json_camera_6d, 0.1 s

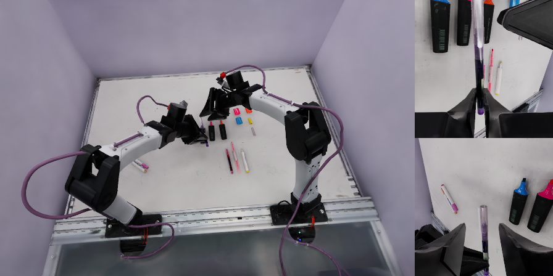R -4 -94 924, -73 14 67, 68 25 69, 45. L -16 -4 895, 54 -4 84, 73 -48 -49, 9. Camera 889, -2 -48 -87
{"right": {"position": [-0.004, -0.094, 0.924], "rotation": [0.068, -0.959, 0.275, 0.682, 0.246, 0.689], "gripper": 0.045}, "left": {"position": [-0.016, -0.004, 0.895], "rotation": [-0.422, -0.878, 0.225, 0.728, -0.476, -0.493], "gripper": 0.009}}

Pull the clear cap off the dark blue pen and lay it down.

{"right": {"position": [-0.004, -0.094, 0.924], "rotation": [0.068, -0.959, 0.276, 0.682, 0.246, 0.689], "gripper": 0.046}, "left": {"position": [-0.013, -0.007, 0.893], "rotation": [-0.419, -0.881, 0.220, 0.723, -0.471, -0.506], "gripper": 0.000}}
